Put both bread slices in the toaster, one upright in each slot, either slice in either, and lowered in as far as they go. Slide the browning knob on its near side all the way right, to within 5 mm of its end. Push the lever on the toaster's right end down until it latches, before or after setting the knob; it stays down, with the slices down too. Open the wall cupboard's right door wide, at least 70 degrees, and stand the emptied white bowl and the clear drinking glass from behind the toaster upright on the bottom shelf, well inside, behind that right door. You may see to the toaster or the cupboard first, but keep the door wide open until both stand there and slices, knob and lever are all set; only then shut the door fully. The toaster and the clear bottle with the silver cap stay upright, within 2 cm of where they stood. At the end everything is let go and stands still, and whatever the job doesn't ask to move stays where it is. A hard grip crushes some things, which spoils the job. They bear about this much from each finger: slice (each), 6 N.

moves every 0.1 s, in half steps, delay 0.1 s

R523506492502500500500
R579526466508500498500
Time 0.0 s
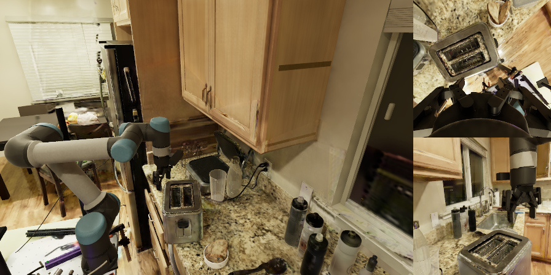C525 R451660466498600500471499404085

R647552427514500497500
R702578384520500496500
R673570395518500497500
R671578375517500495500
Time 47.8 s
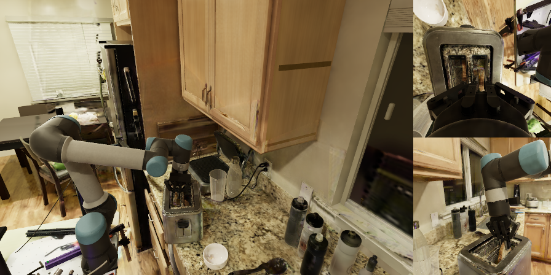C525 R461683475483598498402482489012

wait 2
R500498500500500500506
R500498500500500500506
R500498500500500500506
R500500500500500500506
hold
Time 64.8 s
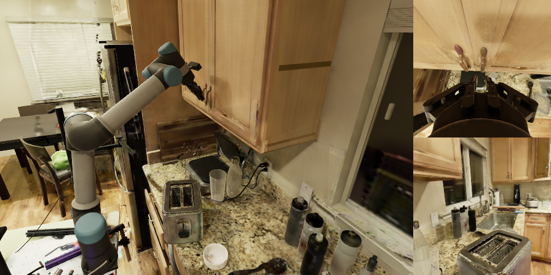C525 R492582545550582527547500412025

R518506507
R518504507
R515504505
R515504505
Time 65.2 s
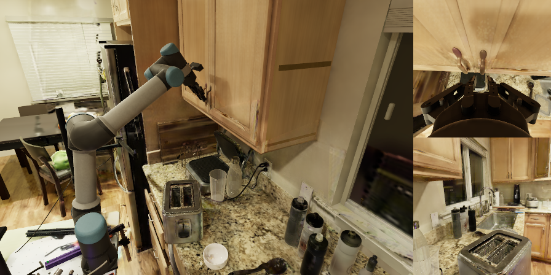C525 R494583546550582527547500412028

R513504506
R513502504
R511502504
R511502504
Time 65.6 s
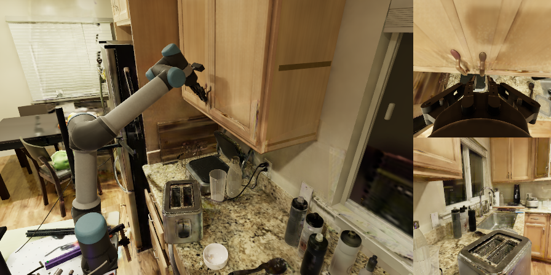C525 R496583546550582527547500412028

R509502504
R509502504
R509502504
R509502502
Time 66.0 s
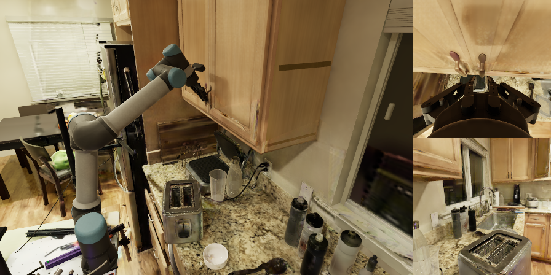C525 R497584547550582527547500412028

R509502502
R509502502
R511500502
R511500504
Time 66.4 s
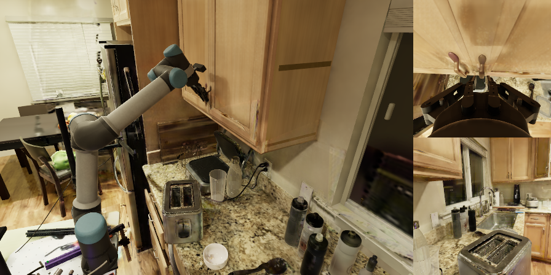C525 R498584547550582527547500412028

R509500502
R507500503
R504500501
hold
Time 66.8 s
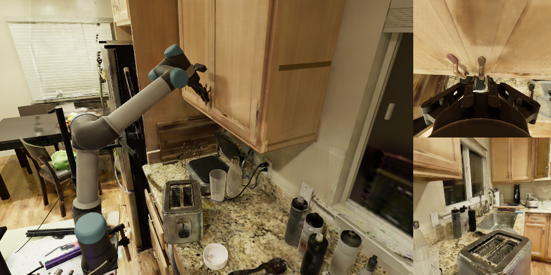C525 R499584547550582527547500412028

hold
hold
R500500500500500500479
R500500500500500500479
R500500500500500500479
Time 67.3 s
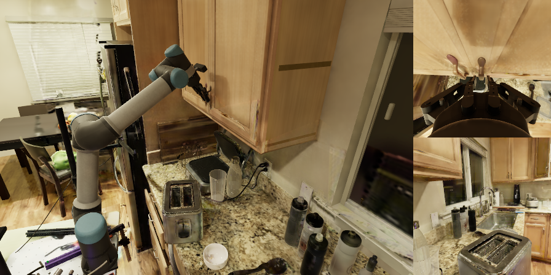C525 R499584547550582527547500412028

hold
R500500500500500500487
R500500500500500500493
R500500500500500500493
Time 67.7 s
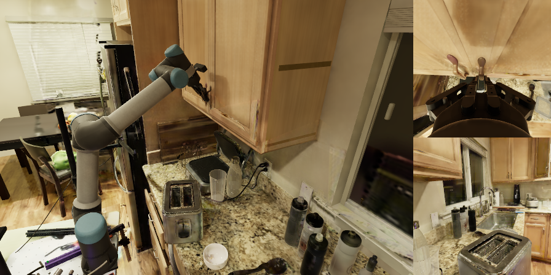C525 R499584547550582527547500412014

R500500500500500500493
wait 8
R491500494500496500490
R479500488500494500490
R470500479500490500490
R463500475498488500490
R458500471498486500490
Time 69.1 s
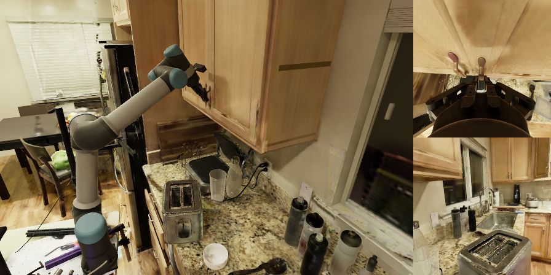C525 R498584546550582529549500413014

R455500470498486500490
R453500468500486500490
R458500471500488500490
R457500470500488500490
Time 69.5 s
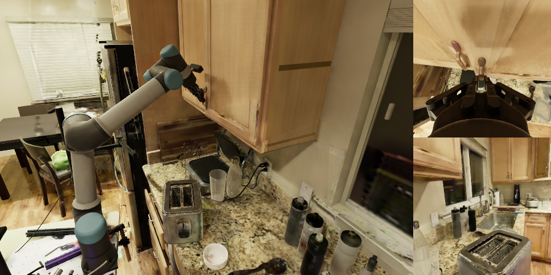C525 R493584543548582531554500416014

R459500469500488500490
R459500467500486500490
R459500465500486500490
R456500464500486500490
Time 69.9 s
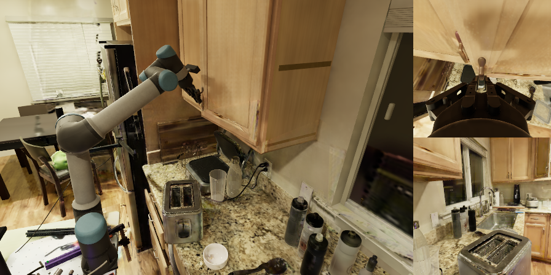C525 R488584540547582534558500419014

R458500463500486500490
R458500463500486500490
R461500467500488500490
R463500466498488500490
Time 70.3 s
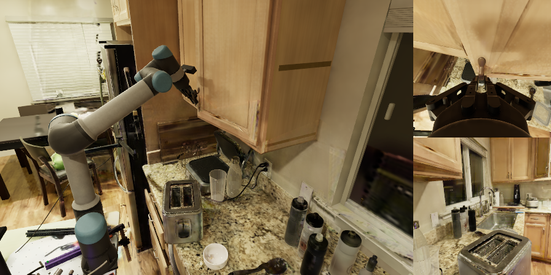C525 R484584536544582537563500423014

R463500464498488500490
R462500462498486500490
R462500462500486500490
R462500461500486500490
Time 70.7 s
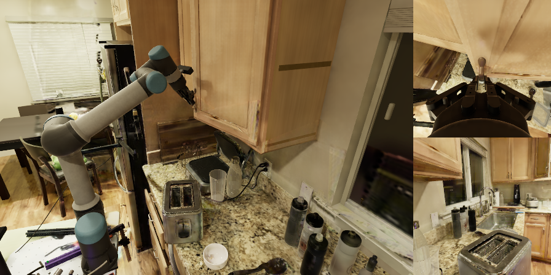C525 R480584533542582539567500426014

R464500460500486500490
R464500460500486500490
R467500464500488500490
R467500464500488500490
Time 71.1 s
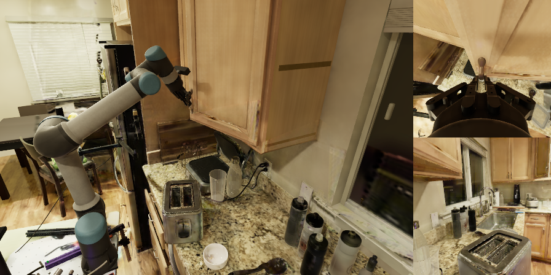C525 R476584528540582541572500430014

R468500461500488500490
R468500459500488500490
R467500457500486500490
R467500455500486500490
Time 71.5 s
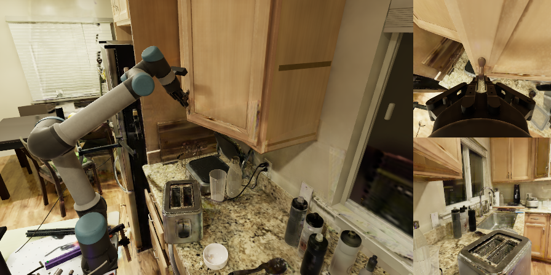C525 R472584524537582543575500434014

R467500455500486500490
R467500455500486498490
R470500459500488498490
R472500459500488498490
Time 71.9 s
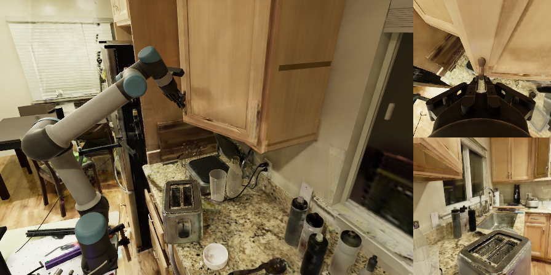C525 R468584519535582546579500439014

R474500458500488500490
R473500456500488500490
R473500454500488500490
R473500454498488500490
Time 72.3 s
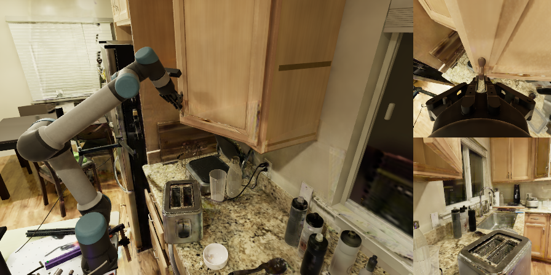C525 R465584515532582548583500444014

R473500454498486500490
R473500454498486500490
R476500458500488498490
R478500457500488498490
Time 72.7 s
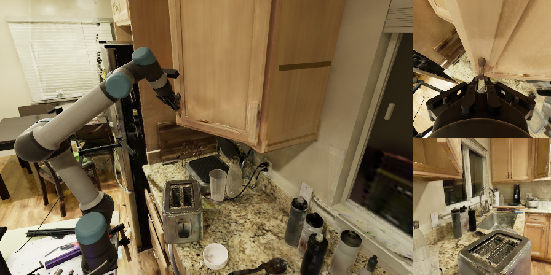C525 R462584510529582549586500449014

R477500456500488498490
R477500454500488500490
R479500453500488500490
R478502451500486500490
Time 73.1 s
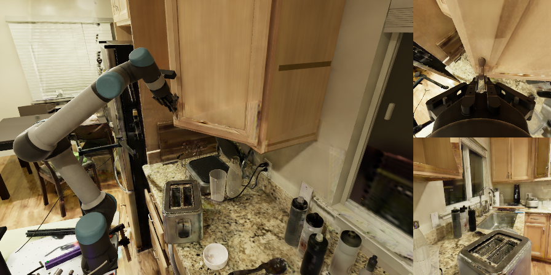C525 R460584505527582551588500453014

R478502451500486500490
R478502451500486500490
R481500457500488500490
R483500456500488500490
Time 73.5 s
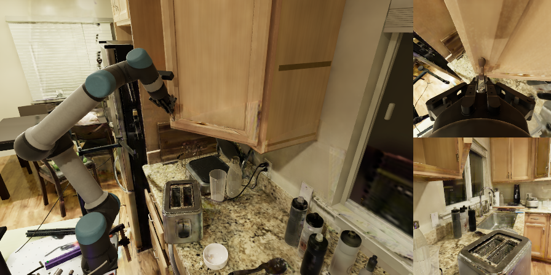C525 R457584499524582553591500459014

R483502456500488500490
R483502454498488500490
R485502452498488500490
R484502450498486500490
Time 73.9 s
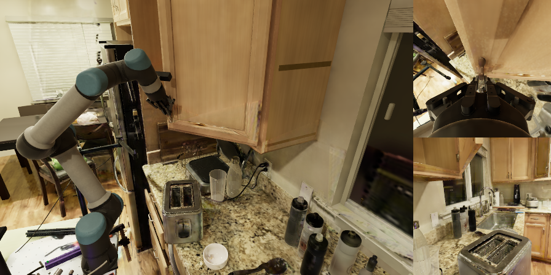C525 R455584494521582554593500464014

R484502450500486500490
R484502450500486500490
R485502454500488500490
R487502454500488500490
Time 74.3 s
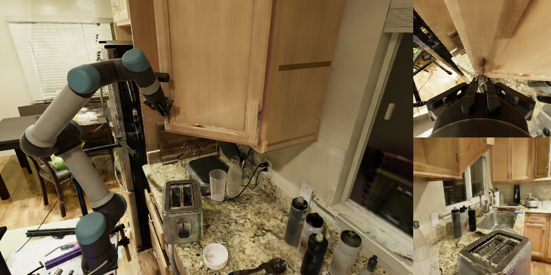C525 R454584489518582555595500469014

R489502453500488500490
R489502453500488500490
R491502451500486500490
R491502451500486500490
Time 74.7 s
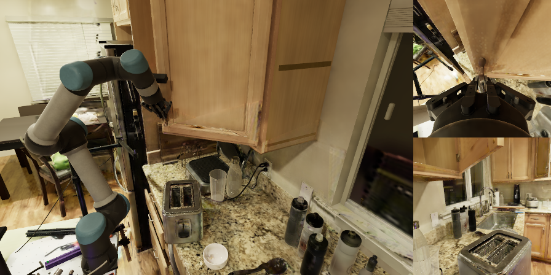C525 R452584483515582556597499474014

R491502451500486500490
R491502451500486500490
R491502455500488500490
R493502454500488502490
